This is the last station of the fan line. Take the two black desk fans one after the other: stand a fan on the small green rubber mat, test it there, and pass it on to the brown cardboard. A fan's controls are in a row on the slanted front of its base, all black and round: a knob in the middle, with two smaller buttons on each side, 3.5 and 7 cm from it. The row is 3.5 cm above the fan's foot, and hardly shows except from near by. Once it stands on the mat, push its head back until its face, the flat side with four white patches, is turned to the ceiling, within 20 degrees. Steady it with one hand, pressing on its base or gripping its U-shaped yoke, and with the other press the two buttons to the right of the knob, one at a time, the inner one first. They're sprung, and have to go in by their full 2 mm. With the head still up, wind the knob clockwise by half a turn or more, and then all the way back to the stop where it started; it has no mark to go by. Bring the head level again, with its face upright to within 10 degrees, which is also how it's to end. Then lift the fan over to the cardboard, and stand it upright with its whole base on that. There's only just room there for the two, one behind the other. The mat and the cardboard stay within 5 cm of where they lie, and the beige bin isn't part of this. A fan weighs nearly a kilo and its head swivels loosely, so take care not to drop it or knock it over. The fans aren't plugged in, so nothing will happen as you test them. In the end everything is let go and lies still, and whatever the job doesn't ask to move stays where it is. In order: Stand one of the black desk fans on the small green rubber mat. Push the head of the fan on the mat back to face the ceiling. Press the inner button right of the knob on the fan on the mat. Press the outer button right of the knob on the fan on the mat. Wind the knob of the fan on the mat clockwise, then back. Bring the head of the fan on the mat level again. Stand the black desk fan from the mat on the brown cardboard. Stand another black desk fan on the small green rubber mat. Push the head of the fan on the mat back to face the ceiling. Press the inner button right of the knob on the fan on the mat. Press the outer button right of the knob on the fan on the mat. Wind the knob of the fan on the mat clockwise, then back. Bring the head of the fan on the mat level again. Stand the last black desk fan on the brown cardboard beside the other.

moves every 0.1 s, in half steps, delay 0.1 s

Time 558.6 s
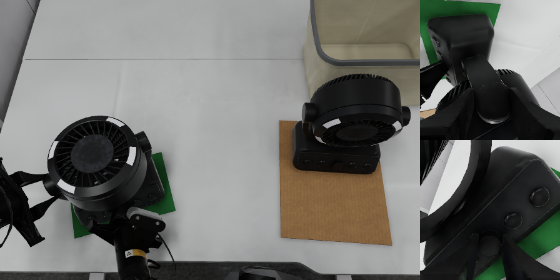C563 R449706312468545583574567492027 L422672313537571560454459578039

hold
hold
R500498496498500502522
R502496494500500500522
R504494490500498498514
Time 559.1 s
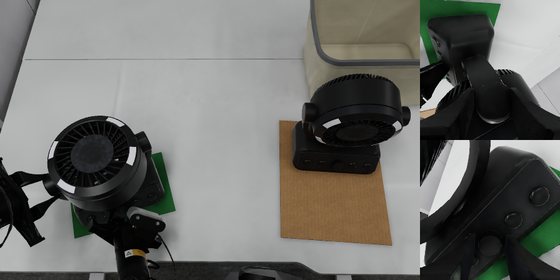C563 R449706312468546583573567491041 L422672313537571560454459578039

R507492486
R507492486
R508496492505494488500
R508498498507492480500
R510498500522474445500
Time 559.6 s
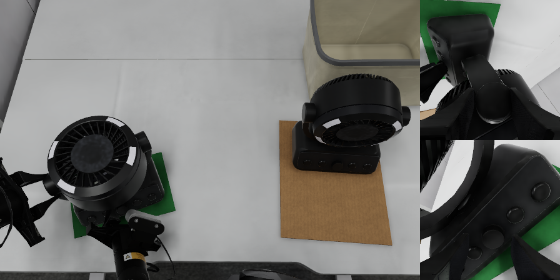C563 R449705311467546583574567492048 L422672313537571560454459578039

R510498500534456414500
R510498500545444392500
R510498502549440384500
R510496502549440382500
R508494502551440382500
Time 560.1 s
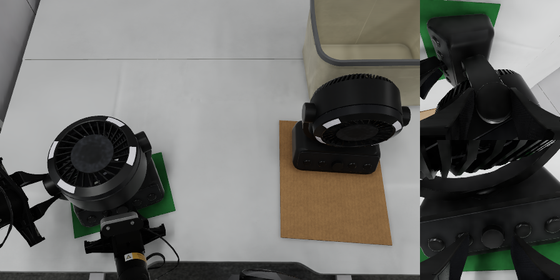C563 R449706310467546582594512531048 L422672313537571560454459578039

R510494502551440382500
R510494504551440382500
R508496506538456412500
R506498510525470441500
R505498512515488471500
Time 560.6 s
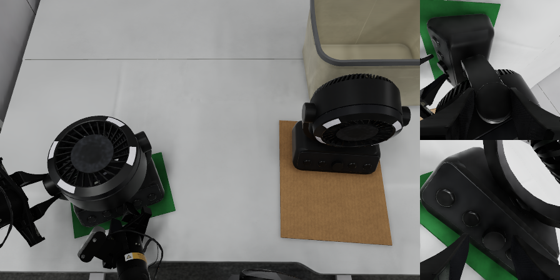C563 R449706310467547582557440557048 L422672313537571560454459578039

R503500514507494486500
R503500514506498494500
R505500512
R504498508
R504498506
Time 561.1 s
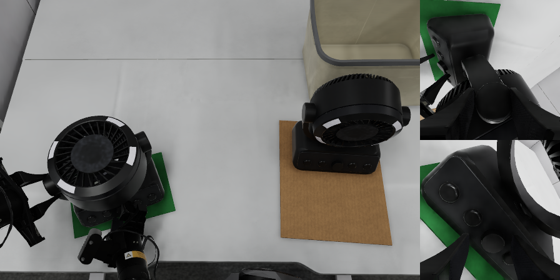C563 R449706311467546582549434557048 L422672313537571560454459578039

R504498506
R504498506
R504500506
R504500504
R504500502
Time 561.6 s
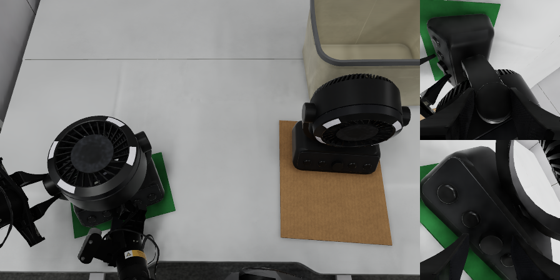C563 R449706312467546583549433556048 L422672313537571560454459578039

hold
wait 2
R504502500500500500472
R504504500498502502472
R502502500498502502485
R500500500498502504495
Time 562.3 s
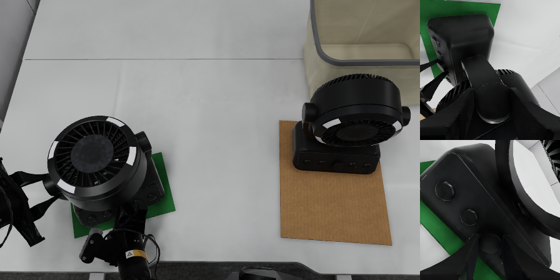C563 R450706312468545583548432556027 L422672313537571560454459578039

R500502500484520537495
R500502500471538571494
R500500500460550596504
R500500500457556606500
R500500500457556608500
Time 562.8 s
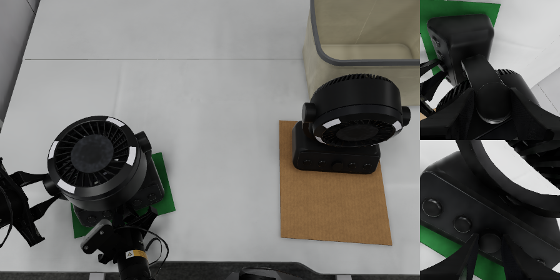C563 R449706312467545583577462551027 L422672313537571560454459578039

R500500500455556608500
R500502500455556608500
R500502500457556606500
R500500500457556606500
R500500500455556606500
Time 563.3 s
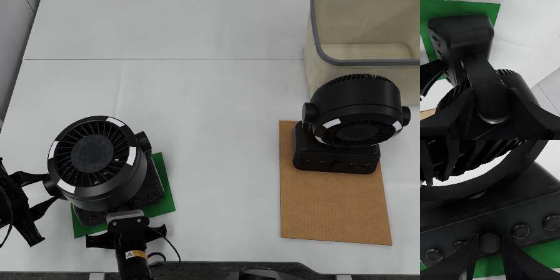C563 R449706312467545583591538516027 L422672313537571560454459578039

R500500500469540573500
R500502500482522541500
R500500500507490480500
R500500500523468437500
R500500500536452406500
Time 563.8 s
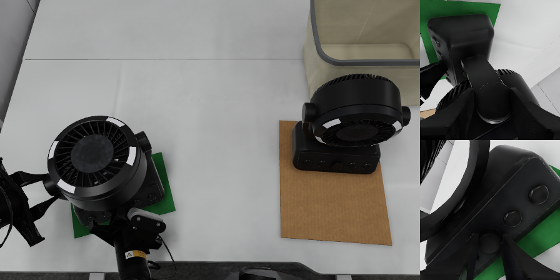C563 R449706312467545583573568492027 L422672313537571560454459578039

R500500500541446394500
R500502500541444392500
R500500500543444392500
R500500500543444392500
R500502500543444390500
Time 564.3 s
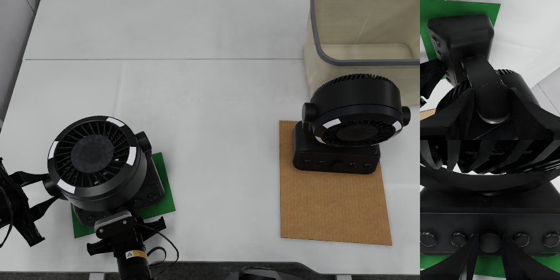C563 R449706312467545583592495539027 L422672313537571560454458578039

R500502500543442390500
R500500500543442390500
R500502500529462427500
R500502500514480461500
R500502500503494488500
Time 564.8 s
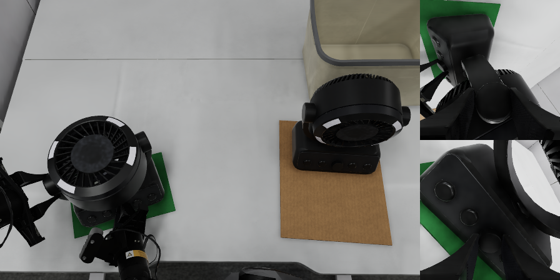C563 R450706312467545583548432556027 L422672313537571560454458578039

R500500500
hold
hold
hold
R502500498498500502522
